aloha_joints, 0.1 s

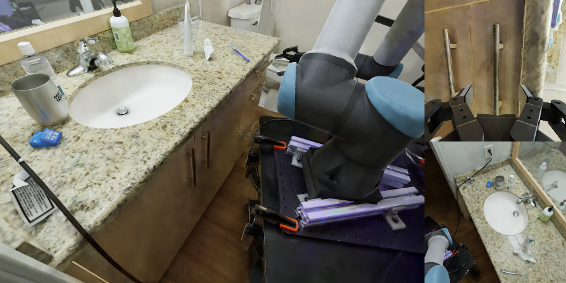R joints -296 -47 119 -154 -25 172, 99 -602 -57, 84 -35 -43, 39 -17 90, 64. Camera 297 349 372, 7 -69 -72, -99 -13 4
[-5.175, -0.829, 2.080, -2.683, -0.441, 2.993, 0.75]

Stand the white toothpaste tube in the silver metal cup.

[-5.174, -0.833, 2.080, -2.682, -0.442, 2.996, 0.75]
